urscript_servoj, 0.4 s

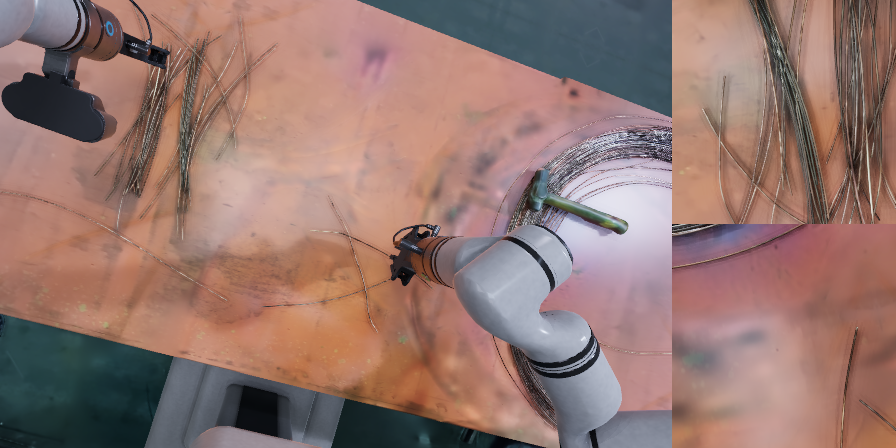R joints 52 108 -114 -77 -132 -98 329, 323 -120 68, 0 0 -100, -99 16 0, 13. L joints -55 -73 140 48 89 56 -10, 490 320 104, 29 -5 -96, 4 100 -4, 13. Camera 295 80 709, 7 -14 -99, 28 -95 15
servoj([0.9002, 1.8768, -1.9880, -1.3493, -2.3123, -1.7075, 5.7483]) # right
rq_move(203) # right
servoj([-0.9557, -1.2768, 2.4368, 0.8459, 1.5578, 0.9710, -0.1697]) # left
rq_move(202) # left

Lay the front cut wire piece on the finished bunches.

servoj([0.9931, 1.9871, -2.0119, -1.1852, -2.3538, -1.6235, 5.7604]) # right
rq_move(201) # right
rq_move(201) # left
